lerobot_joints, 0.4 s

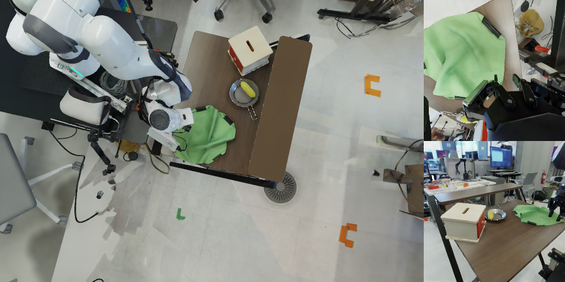R joints -11 32 -6 -131 40 157 -127, 470 -137 47, 3 21 -98, -95 30 3, 48. Camera 686 -362 1297, -4 14 -99, 96 26 -1
{"j1.pos": -11.3, "j2.pos": 32.4, "j3.pos": -5.7, "j4.pos": -130.8, "j5.pos": 40.1, "j6.pos": 156.8, "j7.pos": -126.5, "grip.pos": 54}

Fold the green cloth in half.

{"j1.pos": -12.5, "j2.pos": 34.6, "j3.pos": -4.6, "j4.pos": -129.6, "j5.pos": 41.0, "j6.pos": 157.9, "j7.pos": -128.0, "grip.pos": 55}
